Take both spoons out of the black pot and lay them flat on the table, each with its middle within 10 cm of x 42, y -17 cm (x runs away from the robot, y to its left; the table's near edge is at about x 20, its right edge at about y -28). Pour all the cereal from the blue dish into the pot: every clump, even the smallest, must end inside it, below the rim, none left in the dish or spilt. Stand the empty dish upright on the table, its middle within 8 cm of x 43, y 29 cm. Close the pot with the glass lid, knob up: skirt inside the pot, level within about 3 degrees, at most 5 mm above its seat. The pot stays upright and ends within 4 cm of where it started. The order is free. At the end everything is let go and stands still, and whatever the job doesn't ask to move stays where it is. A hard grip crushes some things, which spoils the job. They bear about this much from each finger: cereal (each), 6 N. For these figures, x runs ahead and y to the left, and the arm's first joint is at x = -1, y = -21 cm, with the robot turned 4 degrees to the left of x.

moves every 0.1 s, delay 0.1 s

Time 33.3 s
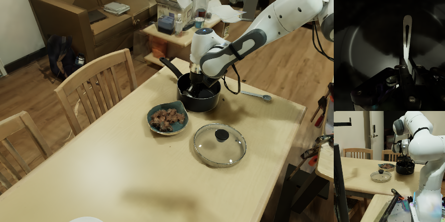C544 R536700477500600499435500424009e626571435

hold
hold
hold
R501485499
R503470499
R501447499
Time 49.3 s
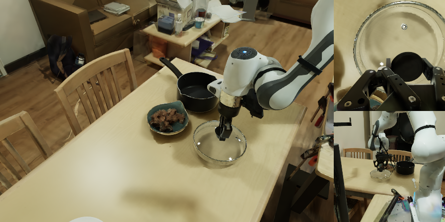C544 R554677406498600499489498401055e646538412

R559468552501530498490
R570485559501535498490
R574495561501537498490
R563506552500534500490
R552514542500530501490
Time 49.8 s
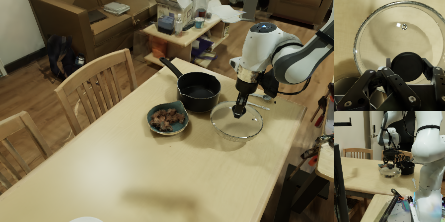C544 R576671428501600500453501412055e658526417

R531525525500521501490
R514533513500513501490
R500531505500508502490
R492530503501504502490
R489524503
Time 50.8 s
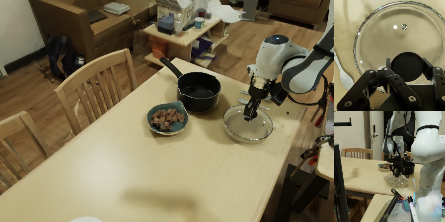C544 R588684433501600500438500422055e655528419

R485506505500501501532
R485505505500501501532
R485505505500500501532
R488506504500500500525
R495508503500500499516
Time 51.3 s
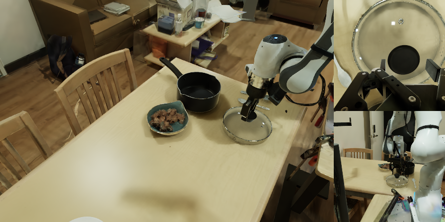C544 R584684434498600500437499422080e654529419

R500508501500500498507
R502506500
R502503499
R502499499
R502497499
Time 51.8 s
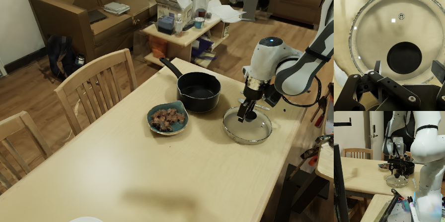C544 R583687434500600500438500422088e652531419

R502497499
R502497499
R502497499
R501497500
R501497500
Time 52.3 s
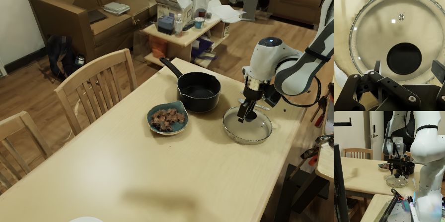C544 R584687434500600500438500422088e652531419

R501496500
R501497500
R501497500
R502498500
R502499501
R502500501
R502500501
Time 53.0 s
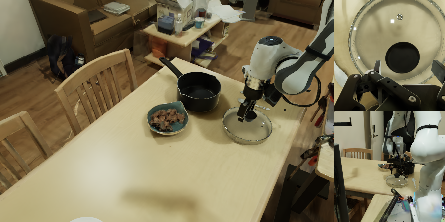C544 R584686434500600499437500422088e652530419

R502501501
R502501500
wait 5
R500485500
R500472500
R493454498500505502500
R487440496500510503500
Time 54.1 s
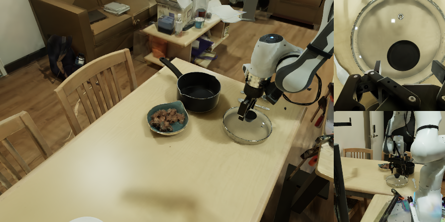C544 R583681435499600499437499422088e655528419

R474450491499521506488
R465464488499530509488
R457484487499535510483
R450499488499538510491
R443507488499540511484
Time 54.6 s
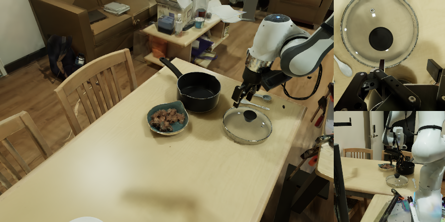C544 R570666431487599498414488451066e661524418

R438511490500540512492
R435514491501540512485
R434515491501540512492
R433515491501540513486
R433514491501540513492
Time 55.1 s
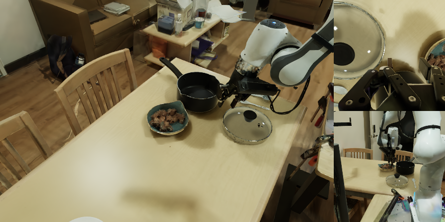C544 R554666427475597504403476492048e656530410

R433514491501540513486
R433513491501539513492
R437513492501535513489
R443513492502531511495
R453513493502524509494
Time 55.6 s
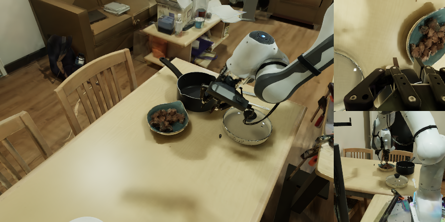C544 R534667425466593517416462539029e648542396

R462512493502519507500
R472510494502512504500
R480509495501507503500
R486507495501504502500
R489506495
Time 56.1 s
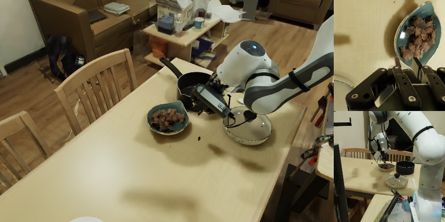C544 R528669425465591522423458548027e646549390

R490506494
R491506494
R492507494
R495506496
R497504498
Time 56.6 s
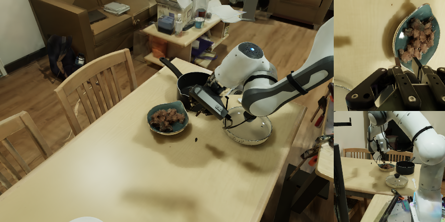C544 R526670423464591523424457549027e645551389

hold
hold
R501497501
R502497501
R502498500
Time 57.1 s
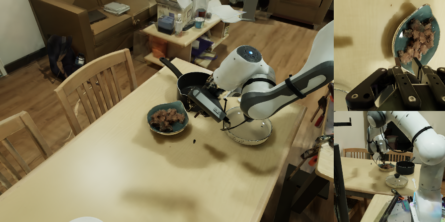C544 R525670423464590524424457549027e644553388

R502499499
R502499498
R502499498
R502499498
R502499498
R502499498
R502499498
R502499499
R502499499
R502500500
R503501500
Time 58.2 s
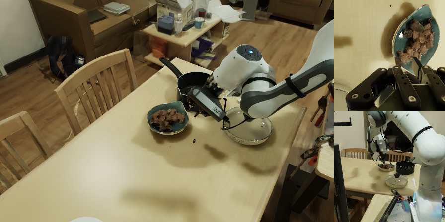C544 R525670423464590523424457549027e645553388

R503501501
R502501502
hold
hold
hold
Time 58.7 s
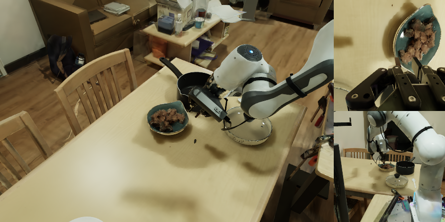C544 R526670423465591523424458549027e644553388

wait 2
R496511501500501500500
R492522501500502500500
R487538502500504500500
R480551504501506501500
R475556506502507502500
R472557508502506502500
R472551508502505502500
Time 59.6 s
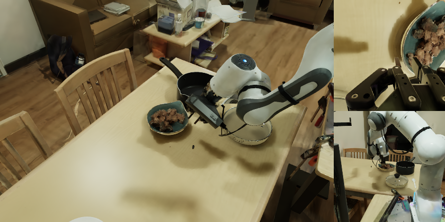C544 R525683424468592523425460553027e640560389

R472545508502504503500
R475536507502503503500
R477530506501502503500
R481523503501502503500
R485517501501502503500
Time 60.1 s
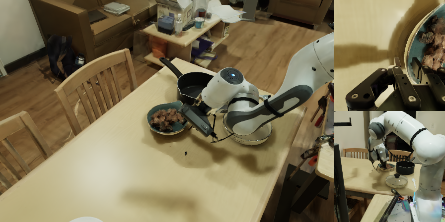C544 R521693426468592524425460553027e635570390

R488513500501502503500
R490511499500502503500
R490511500500502503500
R491511500501502502500
R492511501
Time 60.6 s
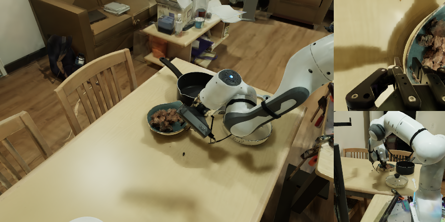C544 R519694426467591524426459554027e634573391

R494509501
R496505502
R498500502
R499497502
R500496501
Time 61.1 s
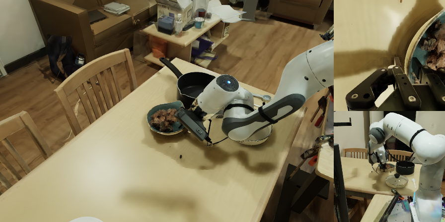C544 R517698426466590526427457554027e633577390

R502496500
R503498499
R504499498
R504499498
R504499498
R504499499
R504499499
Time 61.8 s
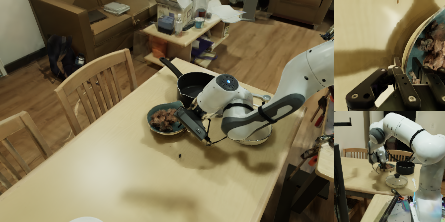C544 R517697426466590526427457554027e633577390

R504499500
R504499501
R504499501
R504499501
R503498500
R502498499
R501498499499500500473
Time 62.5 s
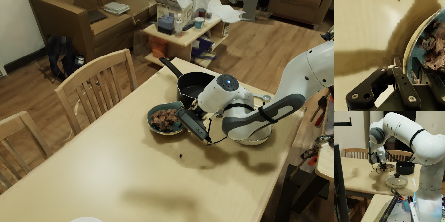C544 R518697427466590526427457554027e633576390

R500499499499500500473
R500500500500500500476
R500501499500500500486
R500501500500500500493
R500501500500500500493
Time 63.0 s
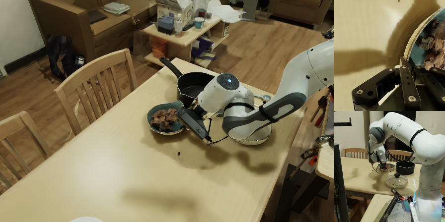C544 R518696426466591526428458554007e633575390

R500501500500500500493
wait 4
R498491499501500501493
R496482498501500502493
R496468498502497503493
R497455499502495503493
R497442502502491503493
R497433505501487503493
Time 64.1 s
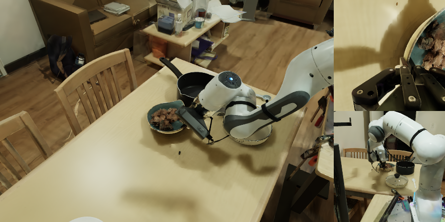C544 R518691425465590526427457552006e635571389

R498432506501486503493
R498435507501486503494
R498447507501488503494
R497457506501489503494
R496470505501492503494
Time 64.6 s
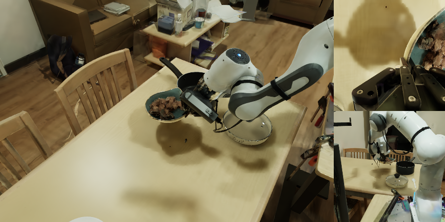C544 R519673426463590521420457543006e639558392

R494479504502494503494
R492483503502496504494
R490485503502496504494
R489485503502496504494
R488484504502497504494
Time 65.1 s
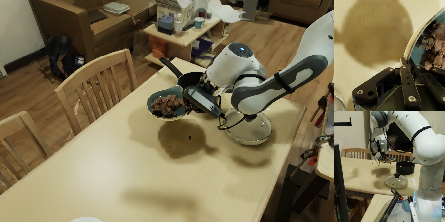C544 R520672426462591520419458540006e640554394

R489485504501498504494
R492489503500498503494
R496494501
hold
R501502499
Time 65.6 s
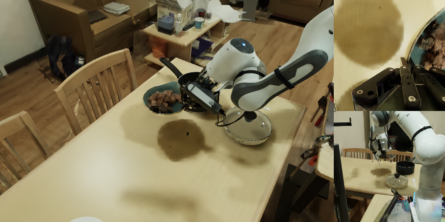C544 R517667427459589519420454538006e640553395

R501503499
R501503499
hold
hold
hold
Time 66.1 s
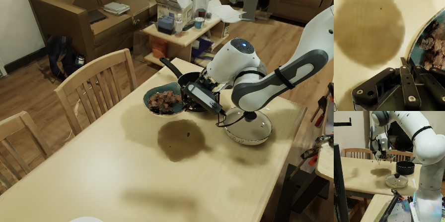C544 R517668427459589519419455538006e640552396

hold
R512498503499498500494
R524497504497496501494
R537495505494493501494
R546492505492492501494
R551487505491491501494
R553484504491491501494
